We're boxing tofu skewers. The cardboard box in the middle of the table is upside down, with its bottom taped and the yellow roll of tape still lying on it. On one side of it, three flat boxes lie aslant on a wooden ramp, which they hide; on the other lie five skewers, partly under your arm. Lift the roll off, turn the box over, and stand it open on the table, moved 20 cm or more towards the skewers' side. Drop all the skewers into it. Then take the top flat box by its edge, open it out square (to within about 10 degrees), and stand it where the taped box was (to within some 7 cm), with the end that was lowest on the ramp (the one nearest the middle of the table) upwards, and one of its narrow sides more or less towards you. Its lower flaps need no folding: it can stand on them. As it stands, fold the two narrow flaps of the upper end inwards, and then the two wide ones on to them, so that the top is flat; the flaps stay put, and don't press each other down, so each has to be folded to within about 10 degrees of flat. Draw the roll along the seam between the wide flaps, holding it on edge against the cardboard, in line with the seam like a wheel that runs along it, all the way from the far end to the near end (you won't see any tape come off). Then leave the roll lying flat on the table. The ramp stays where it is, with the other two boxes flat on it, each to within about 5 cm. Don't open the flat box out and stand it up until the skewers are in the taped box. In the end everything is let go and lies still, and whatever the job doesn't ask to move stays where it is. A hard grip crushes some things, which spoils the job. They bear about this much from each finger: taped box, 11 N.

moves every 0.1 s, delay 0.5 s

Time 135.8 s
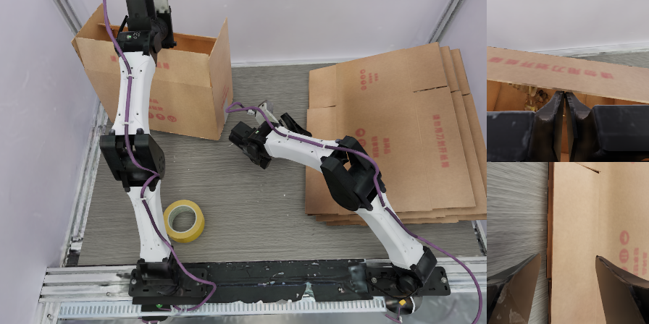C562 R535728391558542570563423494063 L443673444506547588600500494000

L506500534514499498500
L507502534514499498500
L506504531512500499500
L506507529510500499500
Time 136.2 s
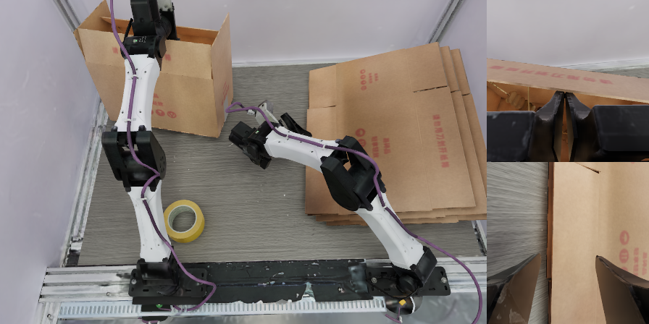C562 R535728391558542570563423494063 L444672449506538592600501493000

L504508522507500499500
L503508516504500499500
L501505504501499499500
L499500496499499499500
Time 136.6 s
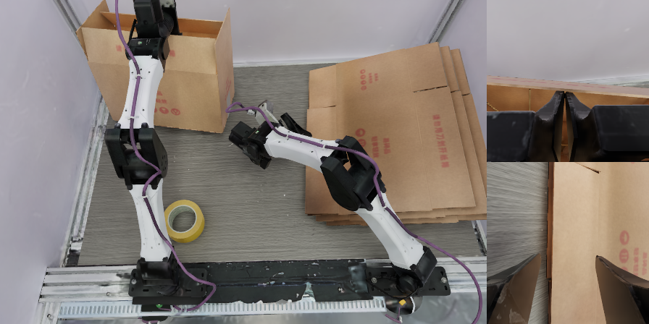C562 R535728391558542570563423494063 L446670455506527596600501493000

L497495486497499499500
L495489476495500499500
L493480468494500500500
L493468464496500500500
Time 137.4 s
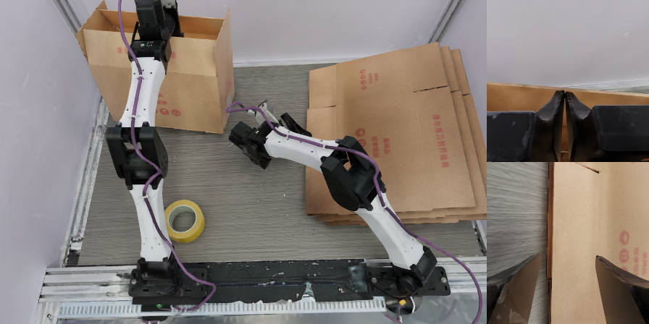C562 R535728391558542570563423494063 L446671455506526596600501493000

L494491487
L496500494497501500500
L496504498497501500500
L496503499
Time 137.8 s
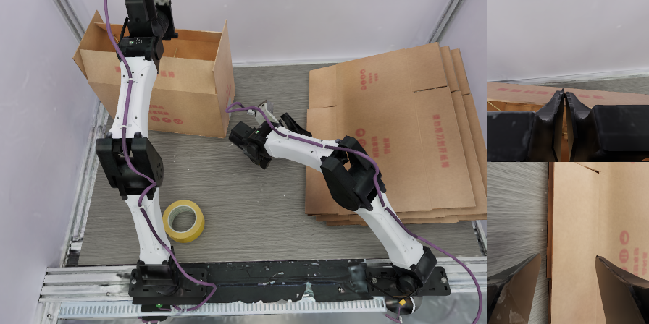C562 R535728391558542570563423494063 L445661444506529595600501494000

L496499500
L495497501
L496497502
L497497502
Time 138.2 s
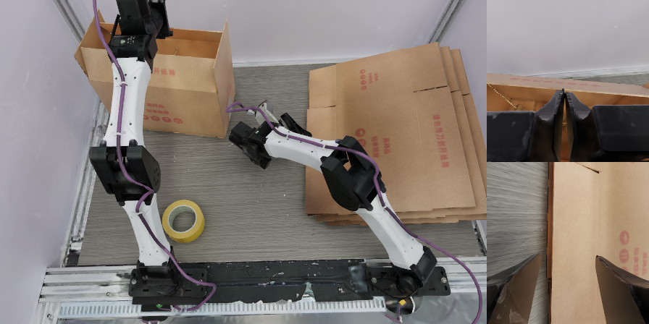C562 R535728391558542570563423494063 L444656439506530595600500494000

L500497502
L501501502
L501503502
L501503502
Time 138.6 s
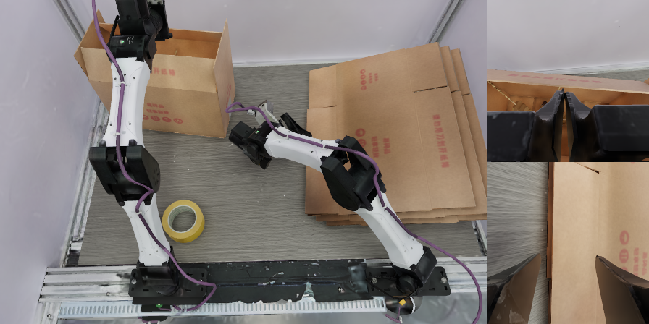C562 R535728391558542570563423494063 L443657439506532594600500494000

L500502502
L500502502
L500502502
L500502502
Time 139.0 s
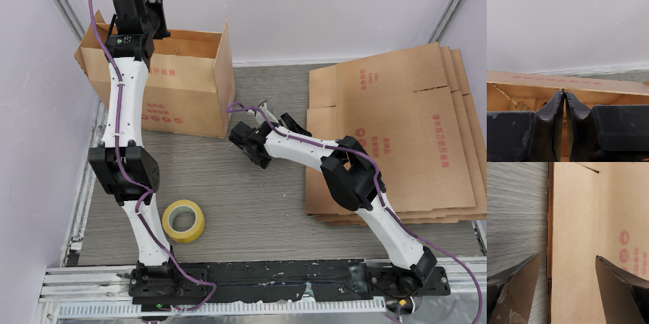C562 R535728391558542570563423494063 L443656439506531595600500493000

L501503502
L500502502
L500502502
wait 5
L503496492500500499514
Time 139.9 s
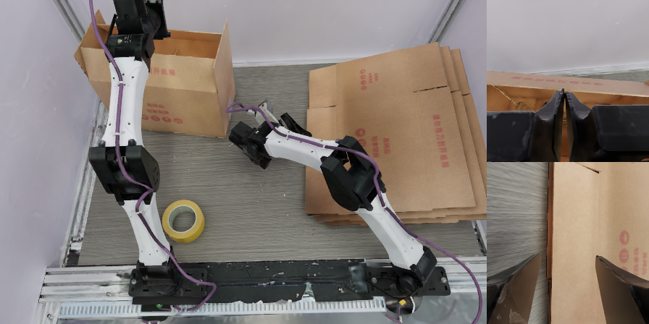C562 R535728391558542570563423494063 L443657439506531595600500493000

L505494485500501499507
L510489472500502497512
L515484459500504496500
L517472454503504496506
L519463451505505495512
L522465451504505494511
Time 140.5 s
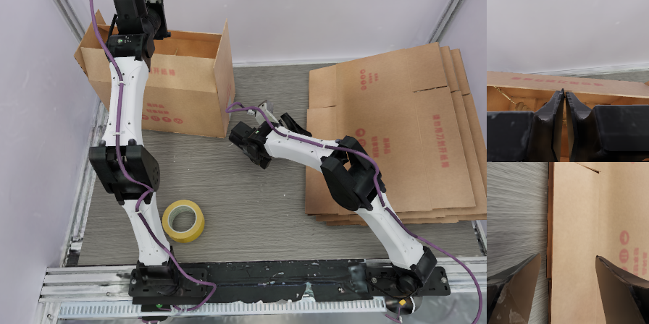C562 R535728391558542570563423494063 L443657439506532595600500493005

L523474452502506494508
L529485455500506493506
L535493457497506492506
L535498463496506492500
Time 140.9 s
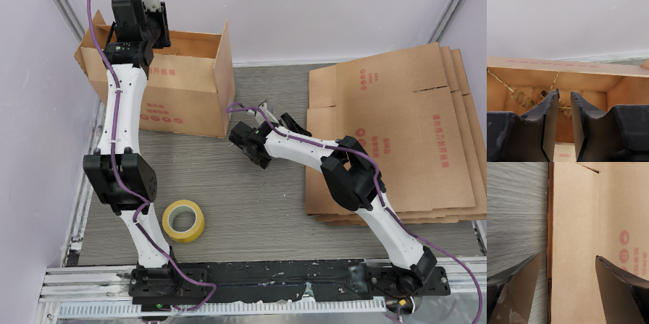C562 R535728391558542570563423494063 L444657431508535593600499491014

L540502469496506492500
L542506473495506491500
L545510476495506491500
L547508477495505491500
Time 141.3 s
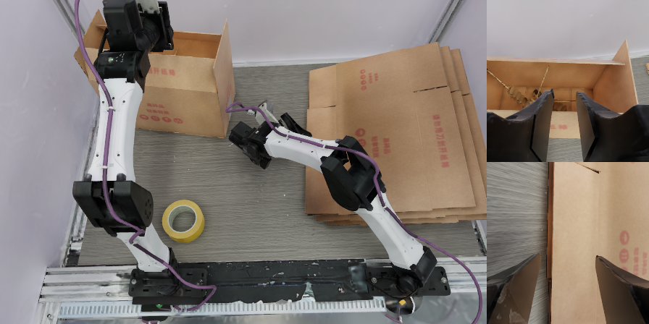C562 R535728391558542570563423494063 L450647418514529595599496486026

R500501500 L544507478496504491500
R501502500 L542503479497503491500
R503506500 L541502480497503491500
R505509500 L541500481498503491500
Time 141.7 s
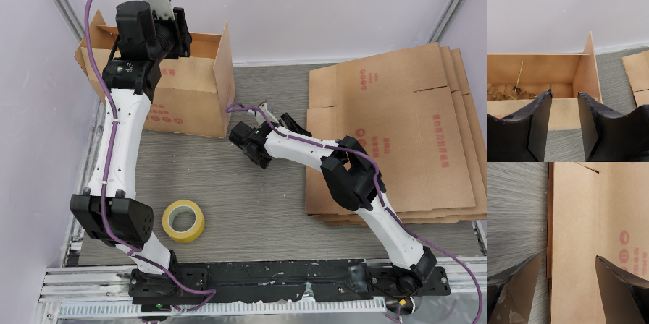C562 R535728391558542570563423494063 L462646411524529593597490478029

R507513499 L541500482498503491500
R509514500 L539509485498503491511
R510514502 L537516488498504491511
R509511504 L530520491498503491508
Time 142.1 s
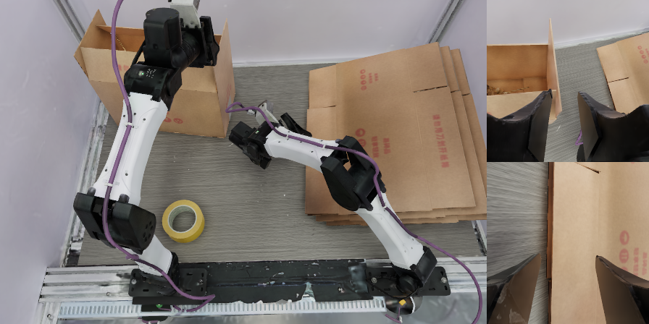C562 R535728391558542570563423494063 L478649407533532589594482471029

R505507505502500503500 L525524494499504491518
R502504505502500504500 L523525497500505491518
R500504504502500504500 L523528498500506491513
R501504502501500503500 L518515497501506492500
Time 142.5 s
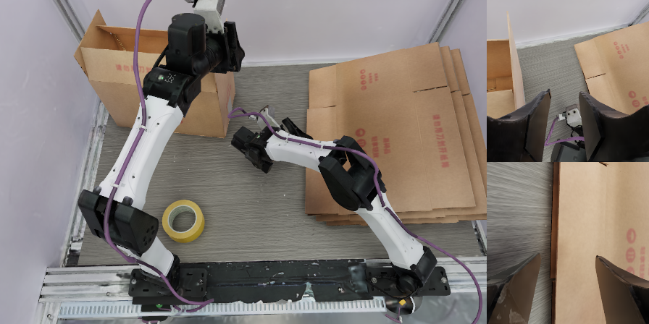C562 R537732389558542570562422495063 L491650403540531586591477466032

R501506502 L519513497502506492516
R501507501 L519514498501506492516
R501509501 L519521498500506493512
R501509500 L518523497498506495500
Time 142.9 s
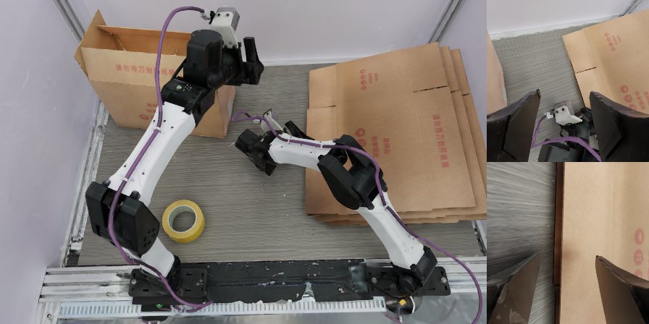C562 R540737390559541570561421495063 L499661402546533583588471463056

R502510500 L516521498498505495500
R502511499 L514519497498504496500
R502511499 L512518496498503497507
R502512499 L511517496498503497507
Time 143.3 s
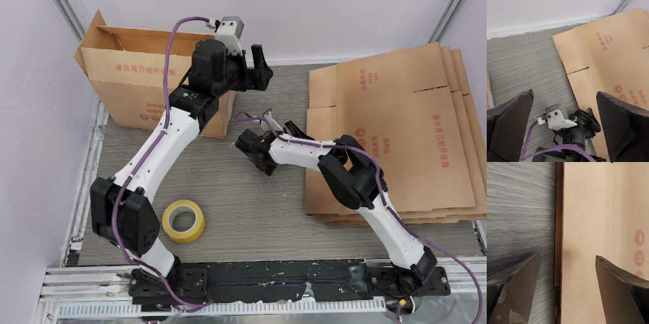C562 R539736390558540570562421494063 L504667402552529580584466458072

R502512499498500502500 L510517496498503497505
R502513499498500502500 L509519497497503497500
R502513498498500503500 L509520496496503498500
R502513498497500503500 L508518496496502498500
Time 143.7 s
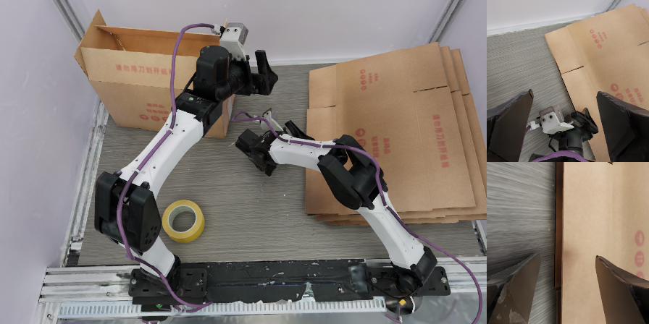C562 R539736391558540571562422493063 L506670403556528578581463455073

R502514498497500503500 L507515496497502498500
R501514498496500503500 L506513495497501499500
R501513498496500503500 L505512495497501499500
R501513498496500502500 L505512495497501499500
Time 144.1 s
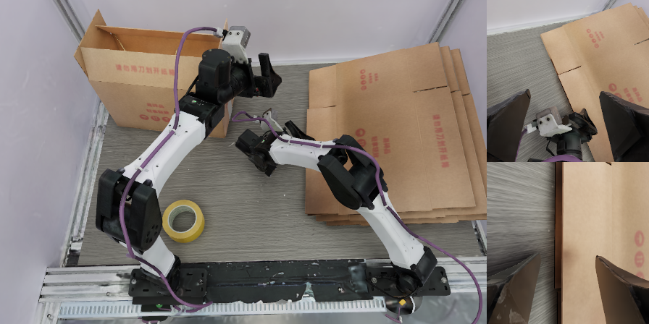C562 R539736391558539571561421492063 L508673403558526577580462453079

R501512498497500502500 L504512495497501499500
R501512497496500502500 L503511496497501499500
R501511497496500502500 L502507497
R501512497496500501500 L501502499
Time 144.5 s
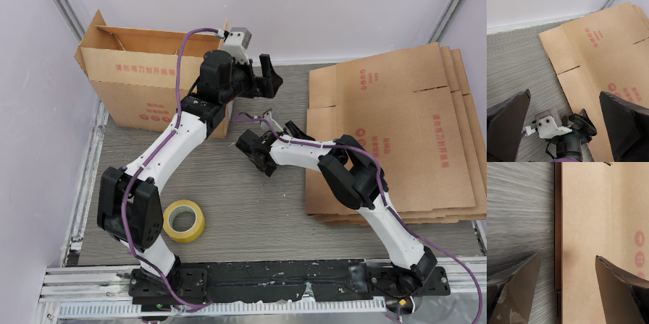C562 R539736391558538572562422492063 L509674403559526577579461452079

R501511497496500501500
R501511497496500501500
R501511497496500501500
R501511497496500501500
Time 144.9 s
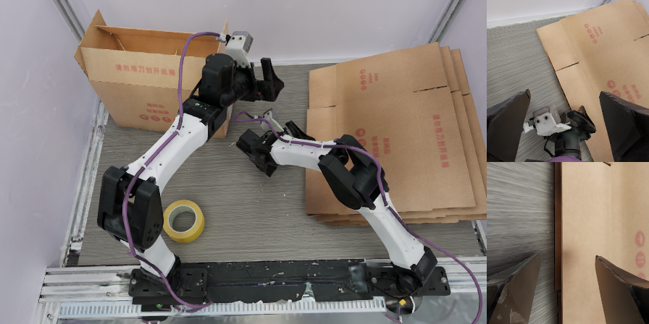C562 R540736391558538572562422491063 L510676402559527576578460453079

R501511497496500501500
R501511497496500501500
R501508497496500499500
R501505496496500497500
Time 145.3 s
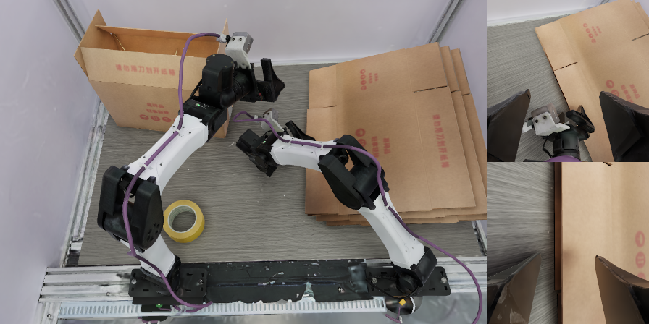C562 R540736391558538572562422491063 L510677402560527575578459453079

R501500496496500494500
R501495495495500491500
R500492496496500490500
R499490496497499489500
R499490497499499491500
R499490498500499492500
R498491501502500494500
R497490502503500494500
R497490502503500495500
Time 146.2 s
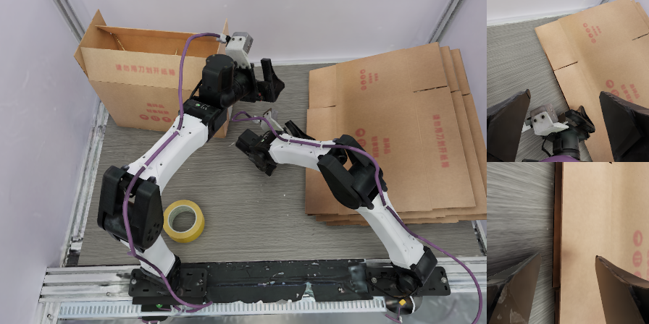C562 R540736390559540570560420495063 L510677402560527575578459453079

R497490502504499495500
R498491502504499496500
R498491502504499496500
R498491502504499497500
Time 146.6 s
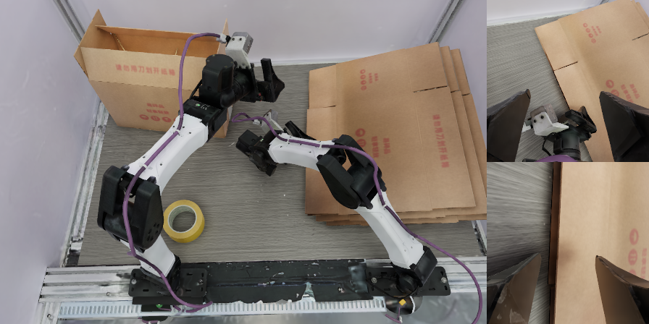C562 R541736389561540568557418498063 L510677402560527575578459453079

R498492502503499498500
R497493501503499499500
R497494501
R497496501
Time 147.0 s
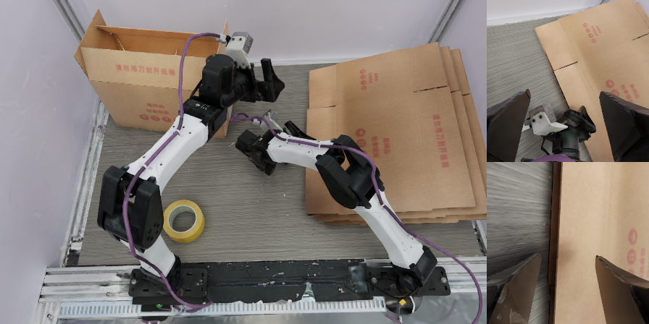C562 R541736390562540568556417498063 L510677402560527575578459453079

R498497501
R499498501
R499498501
R499498501
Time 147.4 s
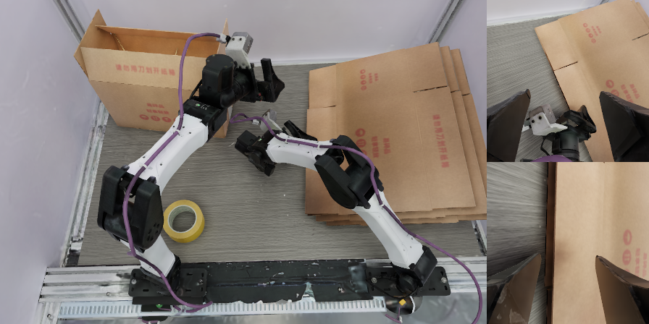C562 R541735390562536569553416496063 L510677402560527575578459453079

R499498501
R499498501
R500498501
hold
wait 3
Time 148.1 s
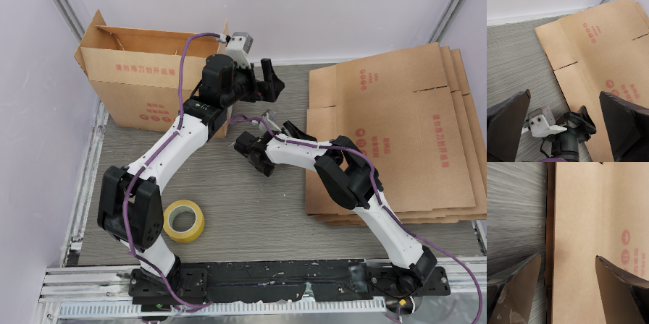C562 R541735390562535570553415496063 L510677402560527575578459453079

hold
hold
hold
hold
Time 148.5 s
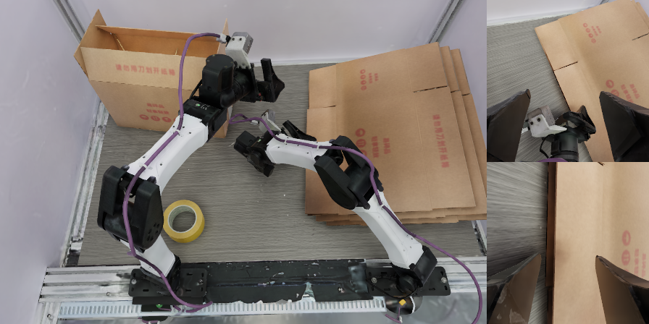C562 R540735390562535570553416496063 L510677402560527575578459453079

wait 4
R501502499
R501503499
R501503499
R503502499
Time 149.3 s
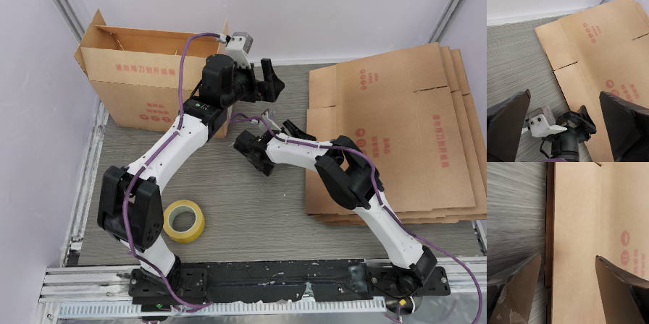C562 R540734390562535570554416495063 L510677402560527575578459453079

R504502499
R507502499499500498500
R508500499
R509498500
R510497500500500499500
R510497502
R511497503501501499500
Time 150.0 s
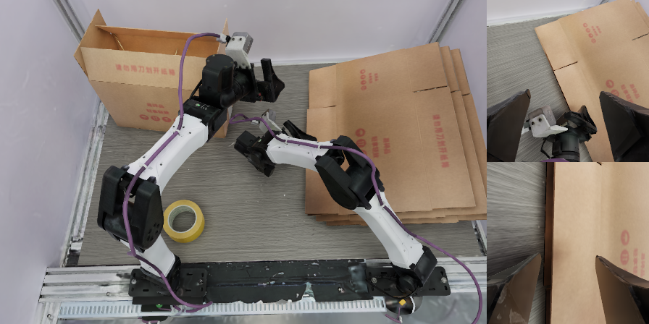C562 R541735390562535570553415496063 L510677402560527575578459453079

R511496503
R510494503
R508487502
R507482502502501501500
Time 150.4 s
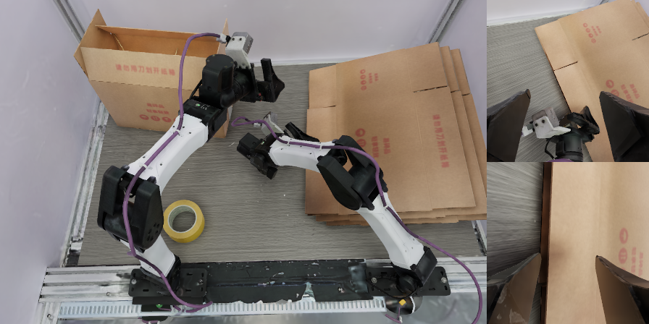C562 R543734388562535570552415497063 L510677402560527575578459453079

R507477502501501502500
R509474502
R511473502500501502500
R513474501499501502500
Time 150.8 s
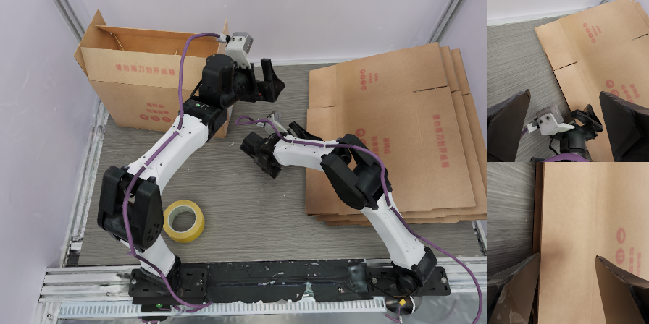C562 R545734388562535570552414498063 L510677402560527575578459453079

R515475500499501502500
R515476500498501502500
R514480500498501502500
R512484500
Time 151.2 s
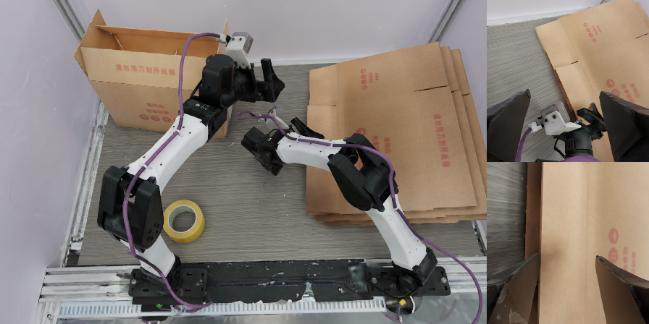C562 R545729389561536571555416496063 L510677402560527575578459453079

R509492499
R507498499497500498500
R506502498497500498500
R506502499497500498500
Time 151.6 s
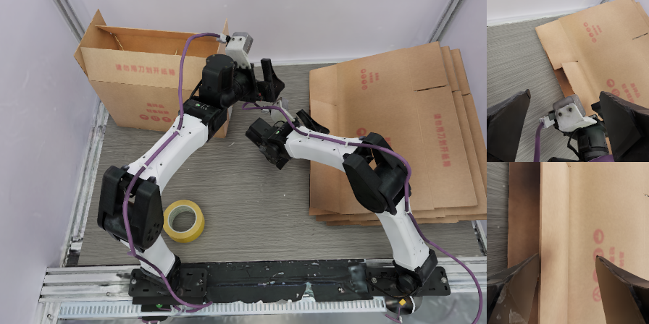C562 R547720389559538571559420494063 L510677402560527575578459453079

R505501499
R505501500
R504501500
R504501500
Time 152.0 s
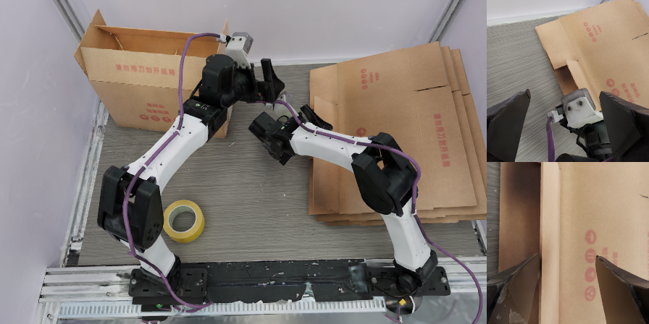C562 R548716389558539571561421493063 L510677402560527575578459453079

R503500500
hold
hold
hold
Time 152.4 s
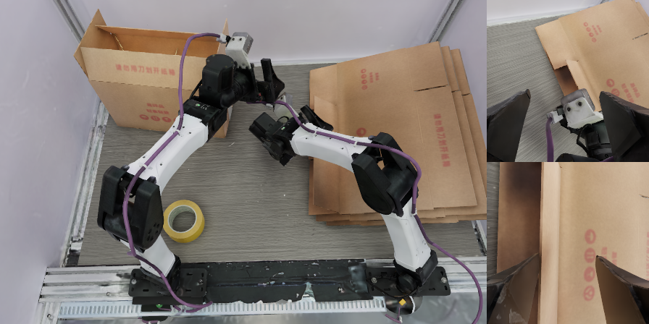C562 R549717389558539571560420495063 L510677402560527575578459453079

R497503499500500498500
R492506500
R488511500500501496488
R483516501500501495488
R484516503501501495491
R491518501501500496500
R496515499502499497500
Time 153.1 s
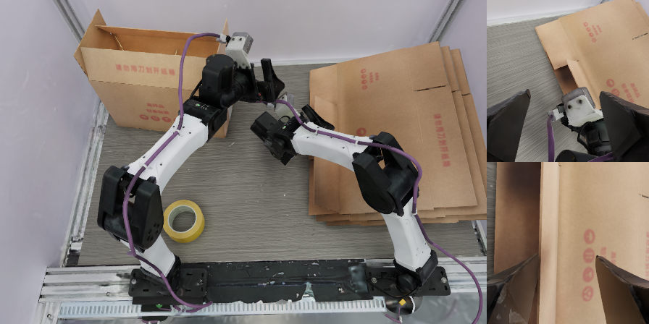C562 R550717389559540570559420496063 L510677402560527575578459453079

R498514500503499498500
R500515500503499498500
R500511502504500499500
R500507504505500500500
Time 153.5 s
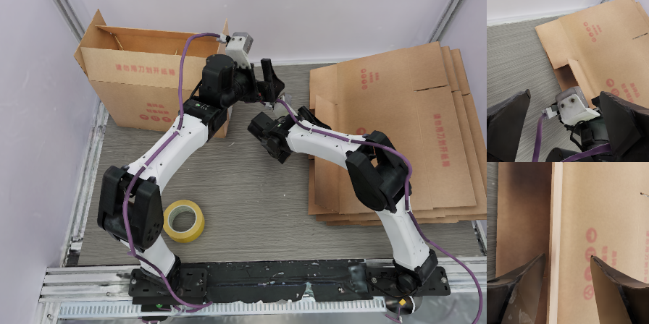C562 R549719389561540568557418497052 L510677402560527575578459453079

R499505504506500500500
R498503504506499500500
R498500504506500501500
R497497505506500501460
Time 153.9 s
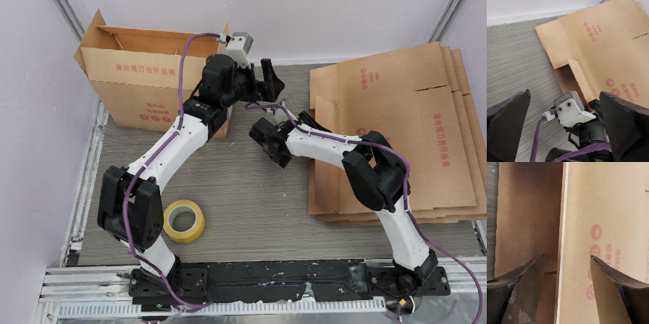C562 R551722388562540567555417499052 L510677402560527575578459453079

R496495506507500502460
R496495506506500501460
R497496505506500501487
R497496505506500501495
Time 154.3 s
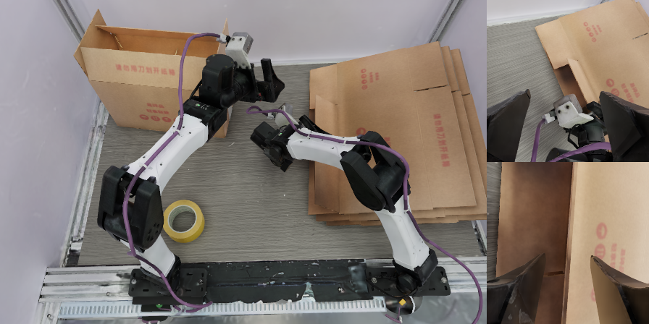C562 R552726387562540568554416500052 L510677402560527575578459453079

R497497504504500500500
R497496503503500500500
R497496503
R497496502
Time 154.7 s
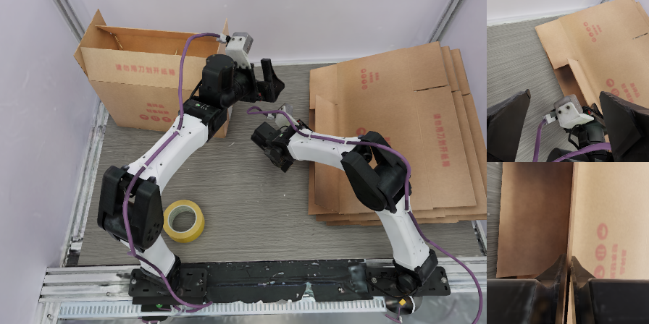C562 R551726387561540568555416499004 L510677402560527575578459453079

R497497502
R498497502
R499497502
R499497502
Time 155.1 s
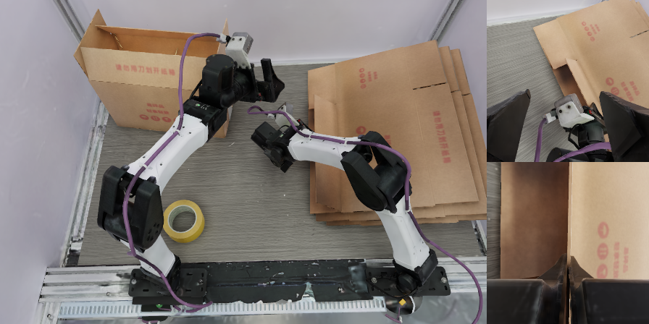C562 R551726388561539569555417497003 L510677402560527575578459453079

R498497502
R499498502
hold
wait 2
R501498499501500502498
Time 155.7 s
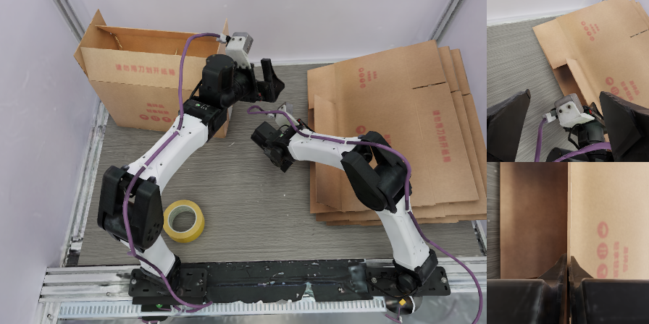C562 R551726388561538569555417496002 L510677402560527575578459453079

R502496499501500504498
R504489499502500511498
R505483498503499518498
R507478497503499524498 L501501501
R508477498502499529498 L503503502499500499500
R507482499501499530498 L510514510497500496500
R505490498500498530498 L518524517494499492500
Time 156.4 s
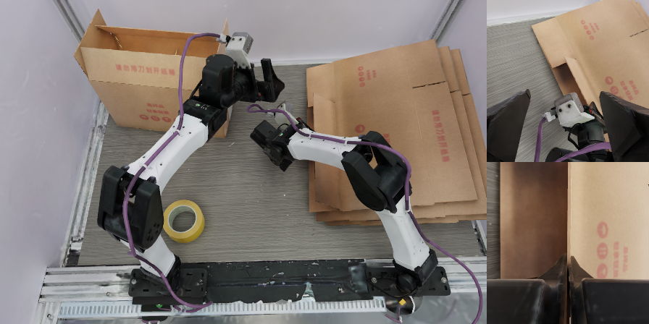C562 R551725389561538570556418495002 L510677402560527575578459453079

R500501498499498523498 L517523516495500493500
R496505498499497521498 L521524519495500491500
R495506498498497520498 L523516520496500488500
R495505498499497522498 L528514525497500485500
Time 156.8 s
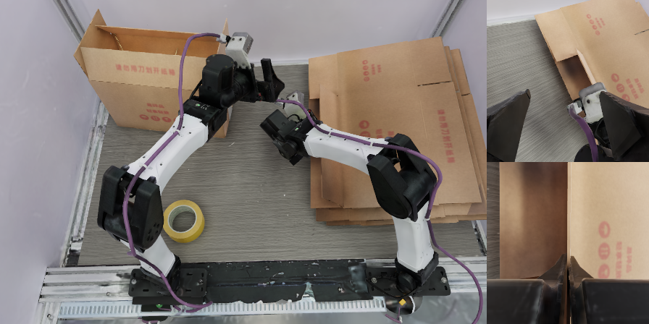C562 R553716388555543572568427492003 L510677402560527575578459453079

R494503499499498520498 L525510521498500487500
R493502499500498518498 L526507523498500487500
R492505499499498515498 L528502524499500485500
R492507499499498515498 L531502529499500483500
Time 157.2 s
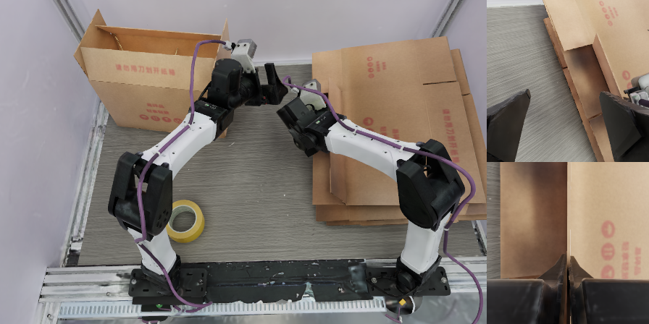C562 R557710388546551572581442490003 L514688406560532573577452458079

R492508498499498514498 L526502523500501486500
R491508498499498512498 L525509521498501486500
R491509498499498511498 L526508521497501485500
R491509499499498510498 L529507526497500483500
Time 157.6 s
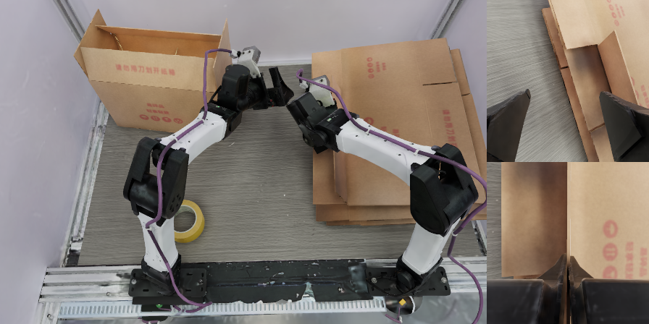C562 R558707388540556573586451490003 L519699411561534572574442465079

R491510499499498510498 L528515524493500481500
R491509499499498510498 L525522520490500479500
R491508499499498509498 L518512514493501482500
R491505501500498507498 L514509511492500481500
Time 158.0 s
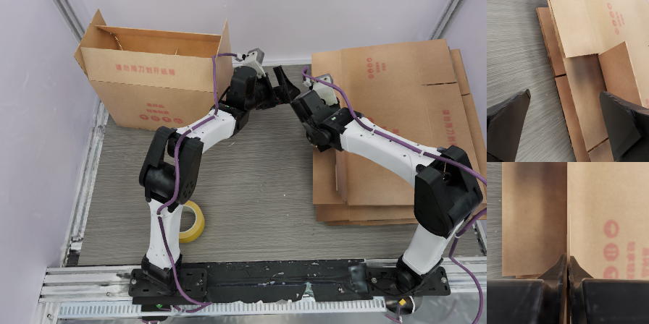C562 R559707388538557573588454490003 L525707417563532571568433469079

R492503501500499505498 L512503510493500481500
R495502501500499503498 L512498511495500481500
R497501500 L509501511495501483500
L506502510495501485500
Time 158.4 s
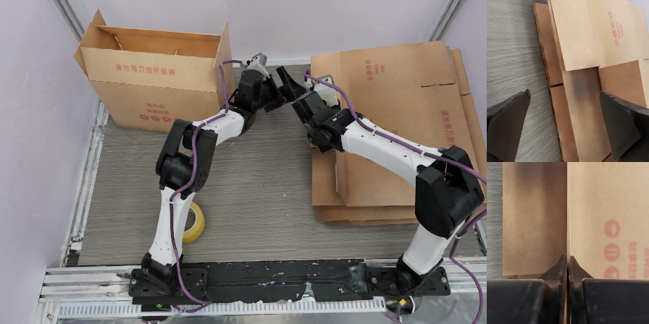C562 R558708387536559572590457491003 L532717423566530569558422478079

L504500511496500486500
L502496512498500488500
L501494512499500489500
L501492511500500491500
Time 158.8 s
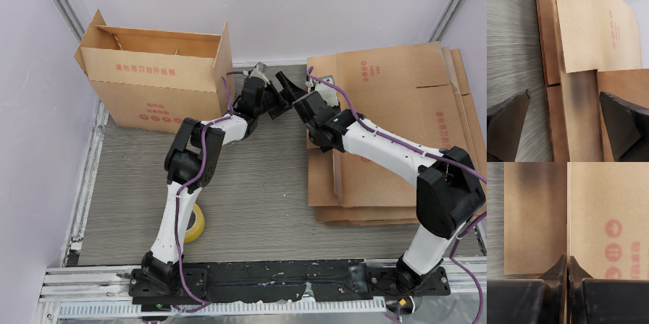C562 R556709387532561572592462491003 L535724424570529566547413488079

L501493510501500492500
L500495510500500492500
L500497510500500492500
L499496510500500493500
